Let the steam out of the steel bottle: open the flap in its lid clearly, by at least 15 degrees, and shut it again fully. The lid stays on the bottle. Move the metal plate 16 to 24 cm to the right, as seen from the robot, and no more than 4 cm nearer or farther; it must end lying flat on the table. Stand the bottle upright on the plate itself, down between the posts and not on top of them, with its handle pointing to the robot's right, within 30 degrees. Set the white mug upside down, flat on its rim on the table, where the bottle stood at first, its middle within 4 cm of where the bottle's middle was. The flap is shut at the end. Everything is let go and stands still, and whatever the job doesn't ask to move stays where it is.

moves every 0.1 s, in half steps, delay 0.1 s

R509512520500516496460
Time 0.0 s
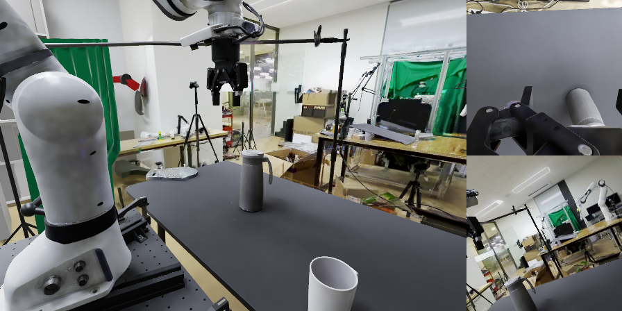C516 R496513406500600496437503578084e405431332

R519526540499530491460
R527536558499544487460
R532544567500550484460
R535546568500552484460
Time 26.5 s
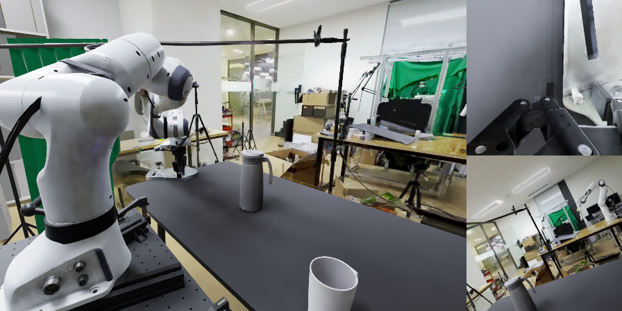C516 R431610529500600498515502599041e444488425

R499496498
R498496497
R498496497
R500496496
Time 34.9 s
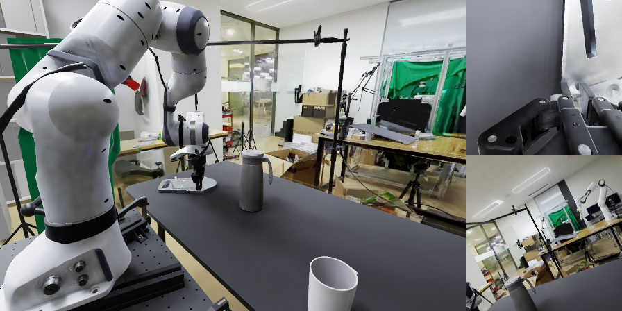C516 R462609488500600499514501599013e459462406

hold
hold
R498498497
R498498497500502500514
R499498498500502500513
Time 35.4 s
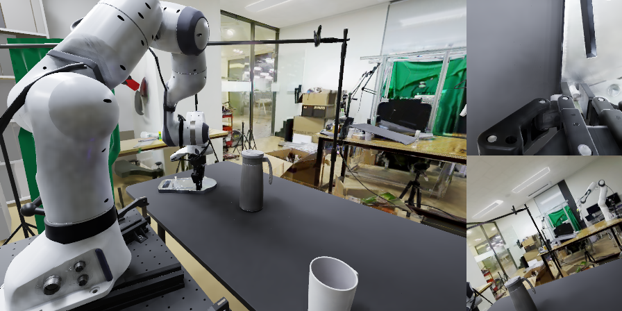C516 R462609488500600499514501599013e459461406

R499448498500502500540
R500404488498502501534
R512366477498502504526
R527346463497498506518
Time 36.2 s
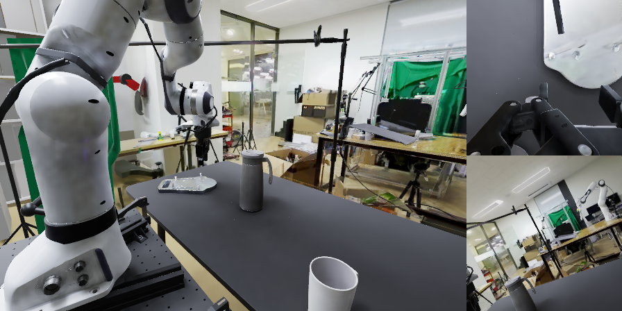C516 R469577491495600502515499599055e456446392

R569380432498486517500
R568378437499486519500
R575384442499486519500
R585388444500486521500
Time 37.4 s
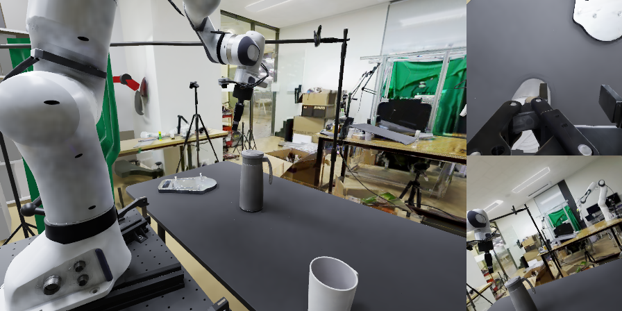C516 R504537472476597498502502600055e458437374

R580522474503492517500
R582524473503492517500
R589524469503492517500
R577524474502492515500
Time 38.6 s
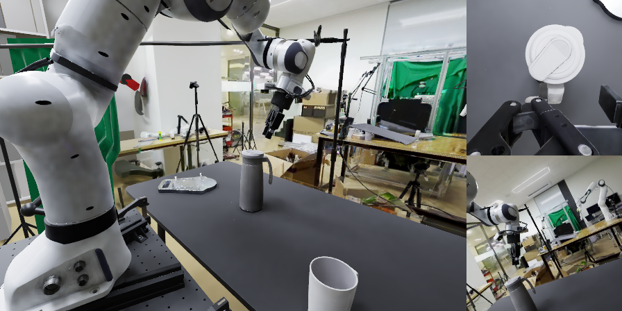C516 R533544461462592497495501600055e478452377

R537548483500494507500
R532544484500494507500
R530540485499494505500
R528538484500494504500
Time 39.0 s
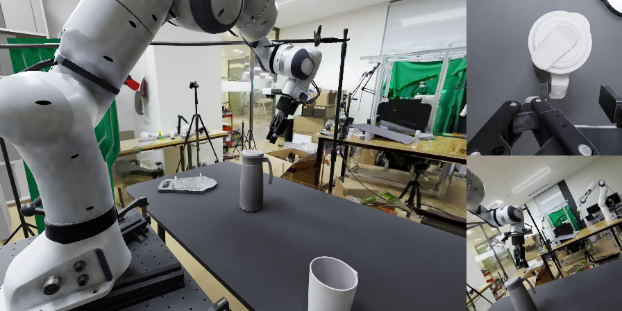C516 R537548460459591497494501600055e482457378

R528540484500494504500
R525540483500494504500
R523538484500496504500
R519534484
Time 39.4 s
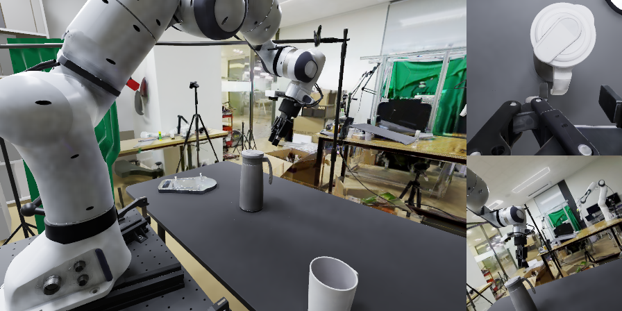C516 R539550460458591497493500600055e484459379

R515528486
R513526486
R513524486
R511526487
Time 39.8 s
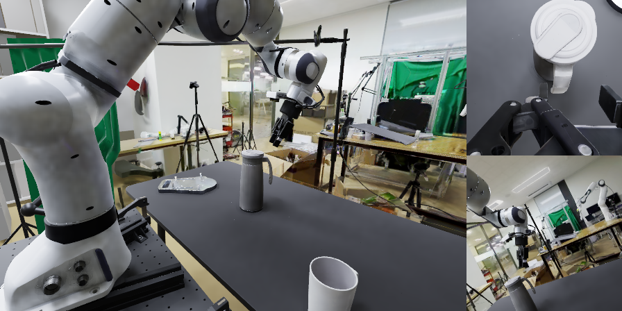C516 R540550459458591497493500600055e485460379

R509524488
R507518492
R505508497
hold
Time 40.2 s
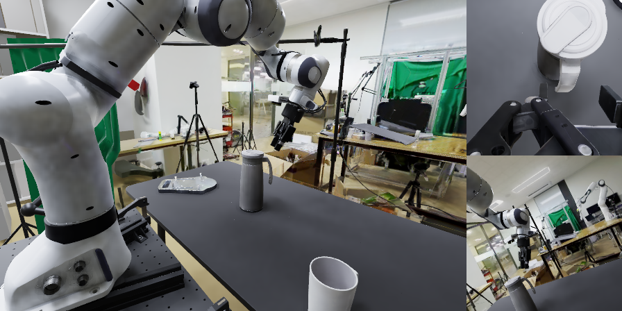C516 R541554458457590496491500600055e486462379

R500494500
R498494501
R497496499
R496498500
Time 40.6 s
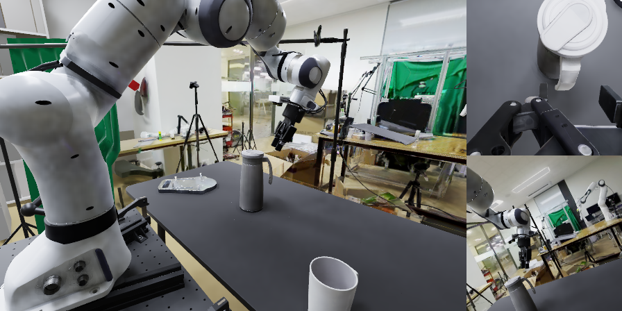C516 R541554458457590496491500600055e486462379

R496498500
R496498500
R496498500
hold
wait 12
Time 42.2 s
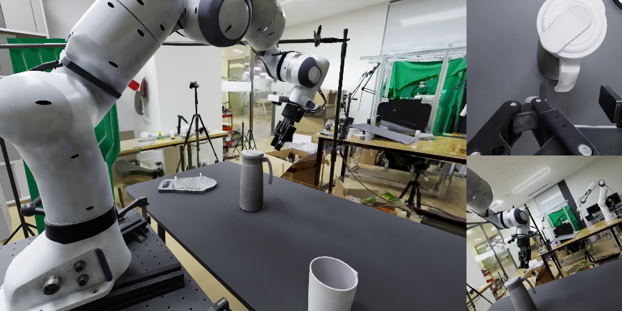C516 R541553458457590496491500600055e486462379

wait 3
R493520500499500498500
R483540498
R474558499499498498500
R470568501
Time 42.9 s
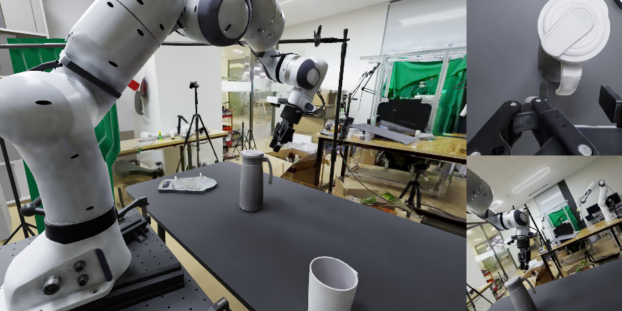C516 R538557458456590495490501600055e486462379

R469570502501496497500
R469570502
R474562503
R479554503
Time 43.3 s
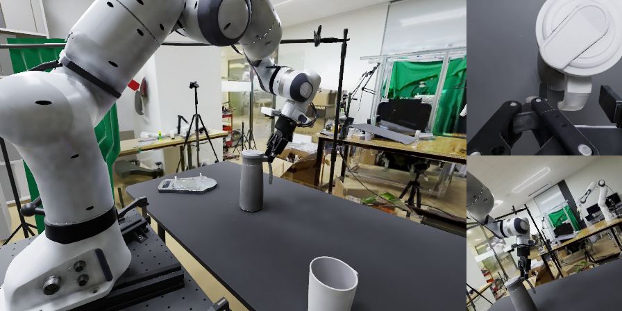C516 R533567457456590494490501599055e486462379

R488542503502498496495
R492532502502498496495
R498522504502498496491
R500516504502498496494
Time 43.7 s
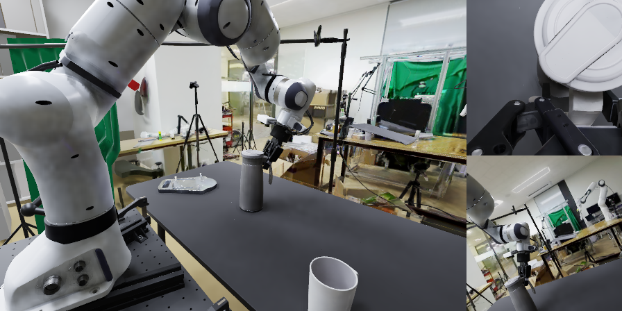C516 R530573457456590494490501599048e486462379

R503510505502498496460
R503508505501498497460
R502496503501498497460
R502486503501498497468
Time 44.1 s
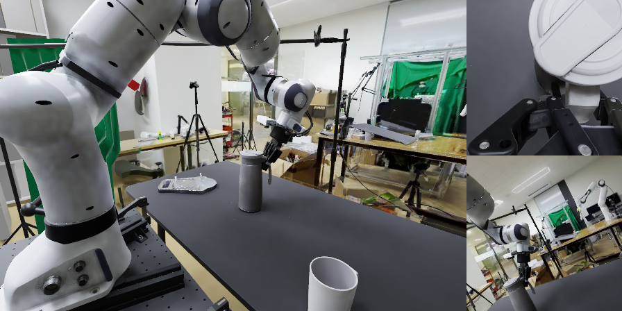C516 R531573457456590494490501599026e485461379

R500456504501498497474
R501426506501498497474
R501388506501498497474
R499362505
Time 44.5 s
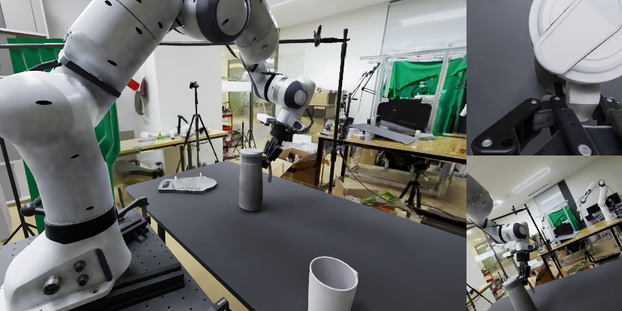C516 R531568456458590494489502599026e484459378

R496386509
R494422513
R493460516
R491482517504500507490
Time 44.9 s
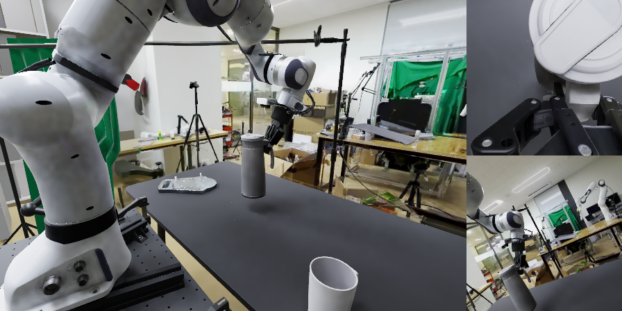C516 R532555455460591493488503599026e480454377

R492490518504502507490
R492490518504502507490
R496492516503500505490
R501492513
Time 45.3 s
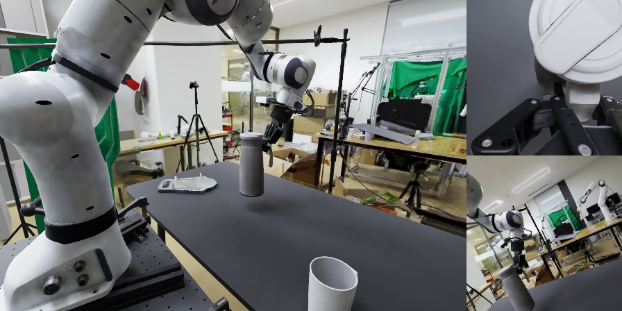C516 R530555456459591493489502599026e480454377

R504494511
R507498508
R505502504
R503504501
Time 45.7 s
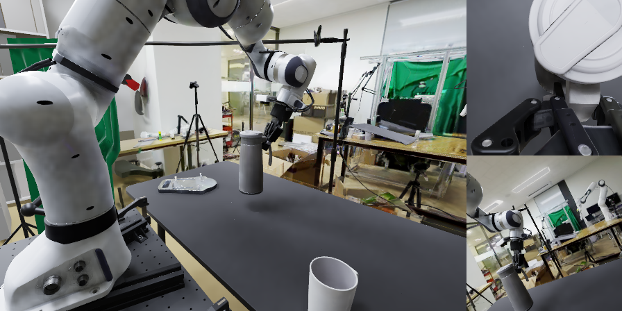C516 R531553457458590494489501599026e480454378

hold
hold
hold
hold
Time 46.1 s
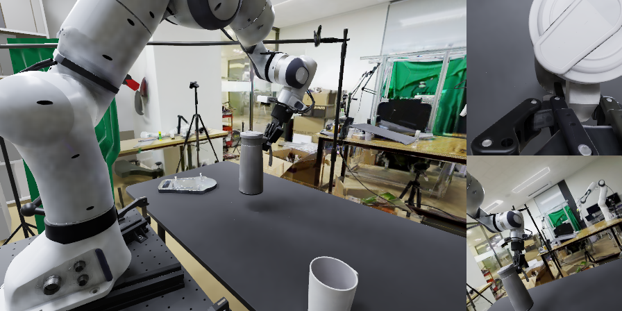C516 R531554458457590494489501599026e481455378

hold
R472496512500512500490
R446494527500526500490
R434494529499532498490
R421494532498538497490
R412492528497544495490
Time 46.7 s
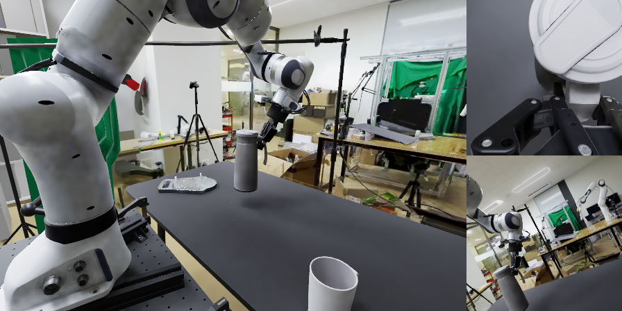C516 R524554464454589500500500600026e478453378

R418490522496542493490
R415492517496544493490
R413492518496546493490
R420494514496542493490
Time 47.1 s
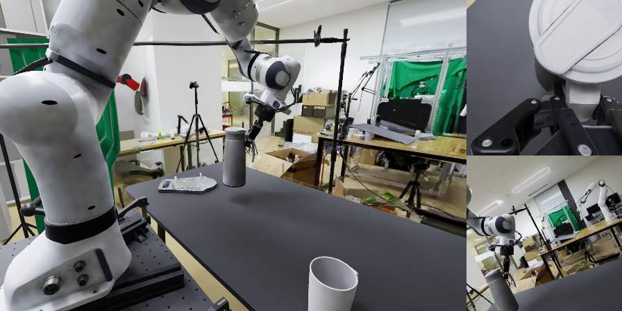C516 R512553471454589508519501598026e472447378

R417496513496544493490
R415496517496546493490
R420496514496544493490
R417498516496544493490
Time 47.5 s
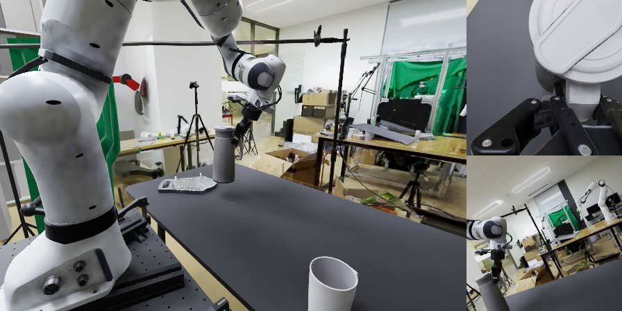C516 R500552476456589516537502593026e465442377

R417498516496546493490
R418500515498544492490
R418500515498544492490
R417500516498546492490
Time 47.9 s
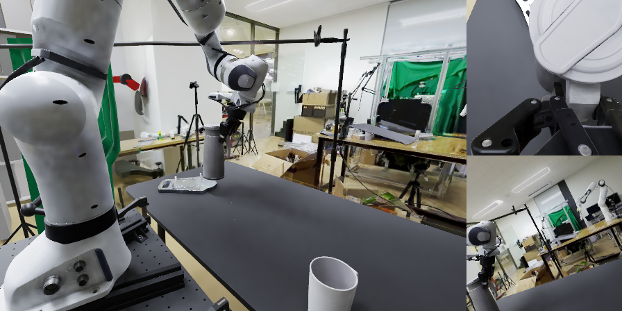C516 R487552483460589523553502585026e457438377

R418500515496546493490
R418502515496546493490
R419502517498546492490
R422502517498546492490
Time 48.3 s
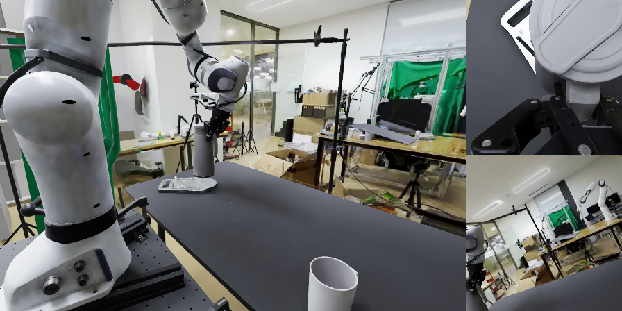C516 R473552489465589529568503573026e450436377

R424506516498546492490
R425508518498546492490
R428510519499546494490
R446530511500538493490
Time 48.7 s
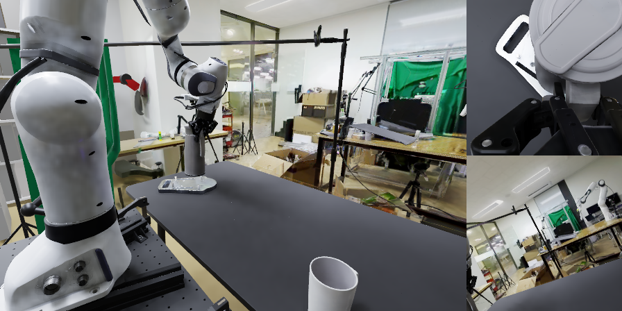C516 R459554495471590534581504558026e445435378

R469542502500530493490
R492542493500522493490
R508546493501516495490
R516544495501510495490
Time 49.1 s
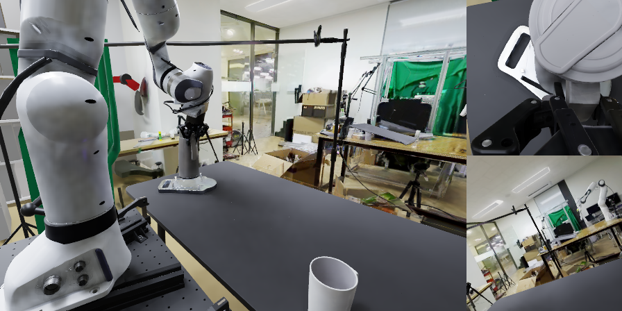C516 R453559495475590536586504551026e444435381

R517542497501508495490
R513536499501508495490
R512526500503506494490
R512522500503504494490
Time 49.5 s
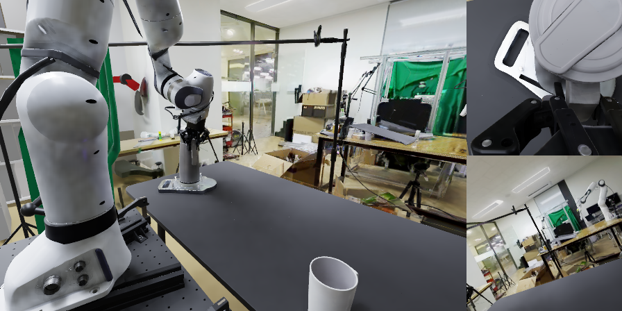C516 R454565495475590536587505549026e446437383

R511518498503504494490
R511516498503504494490
R511516498503504494490
R511518498505502493490
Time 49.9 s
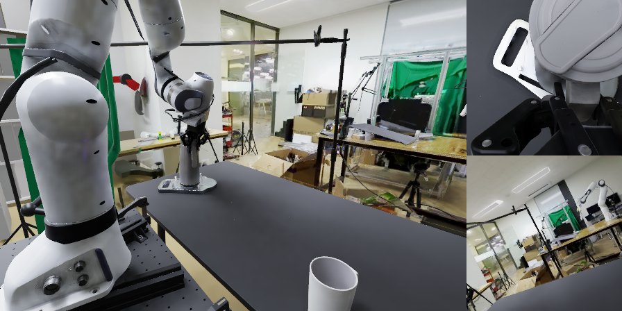C516 R454567495475590536588505548026e447438384

R509516499505502493490
R509512499503502494490
R508508498503502494490
R508508498503502494490
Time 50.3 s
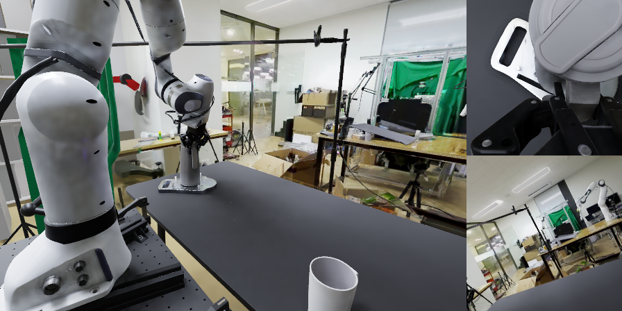C516 R454568495476590536588504548026e448439385

R508508498503502494490
R508508498503502494490
R507508496501502495490
R503506494
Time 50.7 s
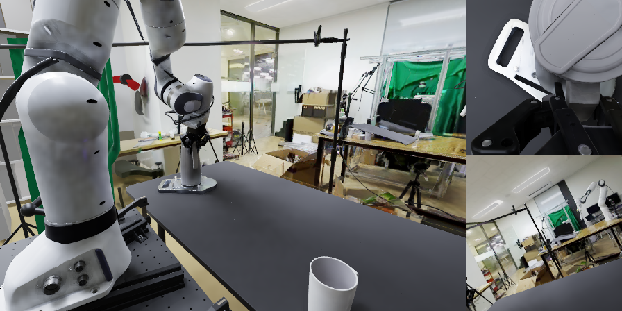C516 R455568496477590537588503547026e448439385

R503506494
R503506494
R503506494
R501504495
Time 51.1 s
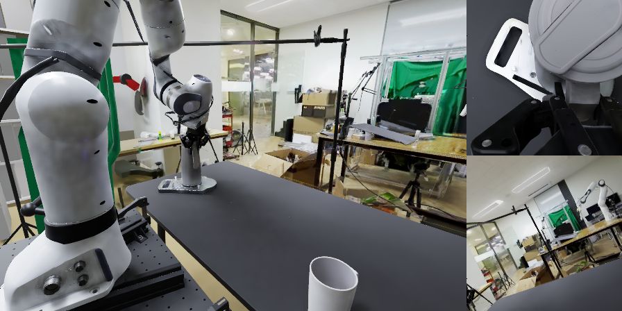C516 R455568496478590538588502547026e448439385

R501504495
R501504495
R501504495499500498516
R500502496499500498516
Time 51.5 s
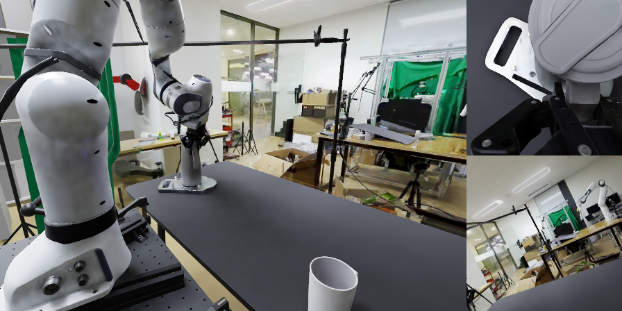C516 R455568496478590538588501547026e448439385

R510460478499500498536
R517416462498502501529
R531384438497496499540
R539366412496490498536
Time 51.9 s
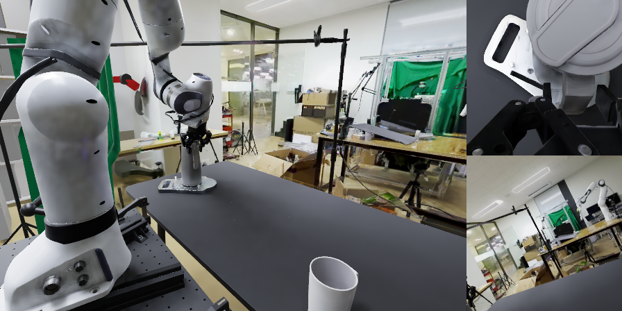C516 R458563493480591537588500547056e444436381

R541396395494482494527
R537434388493476492519
R532468389491472492511
R519486417493478495500
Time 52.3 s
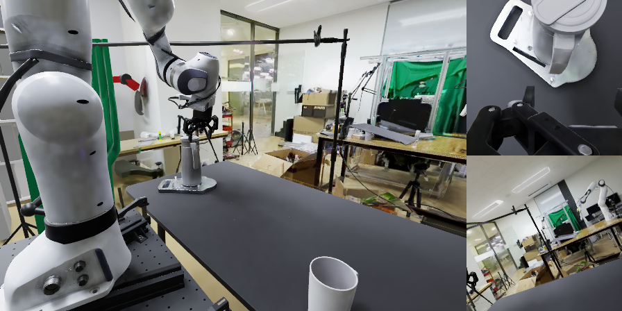C516 R466552480482593532584498555084e436430370

R520492423493476495500
R525494420493472495500
R534494411492468493500
R528492428494474494500
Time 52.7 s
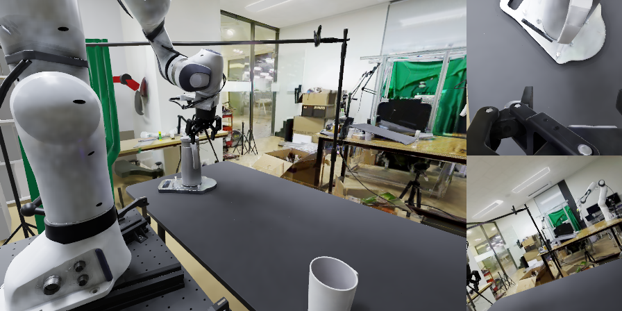C516 R471553469482595527577497564084e432428366

R528490426493474492500
R528492421493470492500
R532492412491468492500
R525490428492474493500
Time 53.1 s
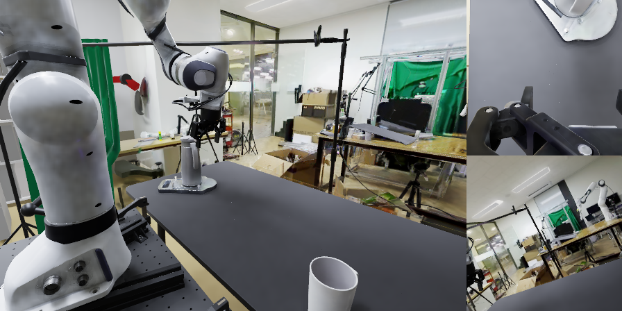C516 R477554459484596521569495572084e430428363

R527490427492474493500
R529490423493472492500
R535492413492468491500
R525492428494474494500
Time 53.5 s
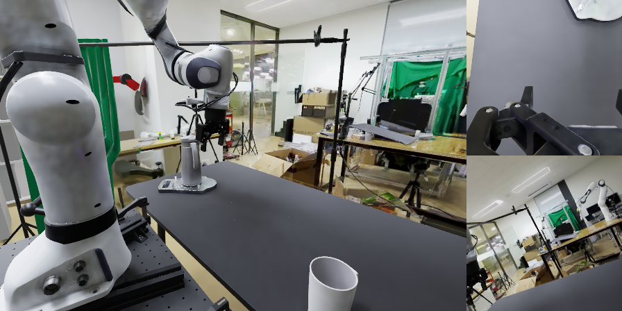C516 R483554449487598516560495580084e428427360

R526492425493474495500
R528492421492470493500
R537492412491468492500
R526490429492474493500
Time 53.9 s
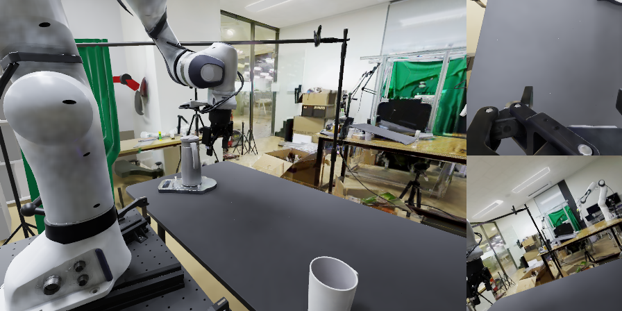C516 R488555438490599511550495587084e426427357

R527490427492474493500
R528492421492472493500
R536492410491468492500
R527492427493476495500
